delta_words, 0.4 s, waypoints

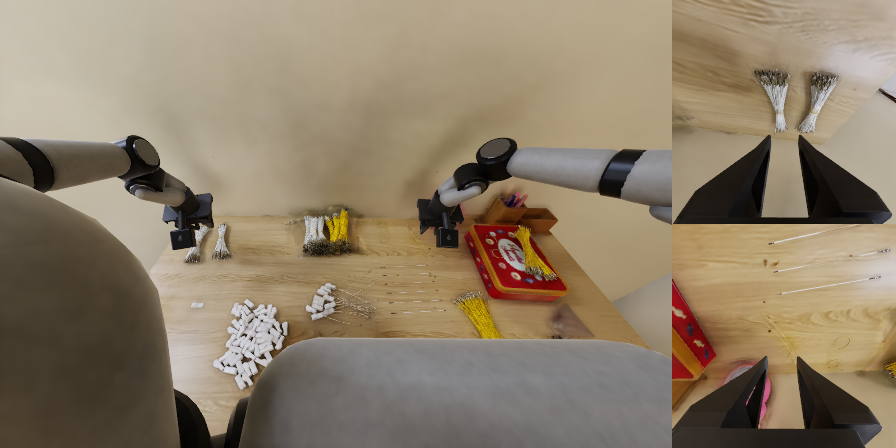R 259 467 426, 1 99 12, -100 0 10, 35. L -355 445 426, -5 97 25, -98 0 -22, 33. Base. Camera 543, 0 72 70, 100 0 0

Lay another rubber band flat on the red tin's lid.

R left 74 down 15 away 19 ccw 2 tipleft 1 open 7 L right 0 tipaway 0 close 1 B500500500
